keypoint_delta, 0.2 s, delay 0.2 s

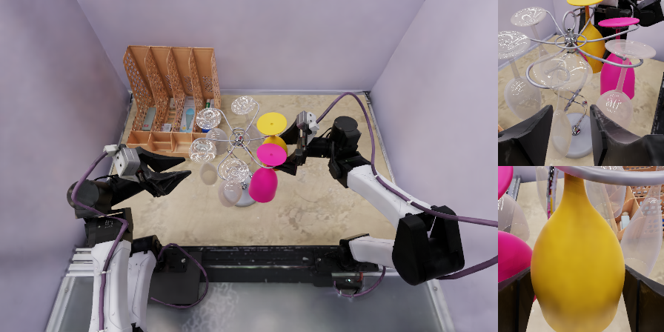R 77 607 384, -99 7 11, 12 5 99, 79. L -163 523 291, 87 -10 49, 49 0 -87, 35. Camera 856, 0 87 48, 100 0 0

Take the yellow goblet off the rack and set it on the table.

R485499507505503508496501478 L500500500502500497498500504
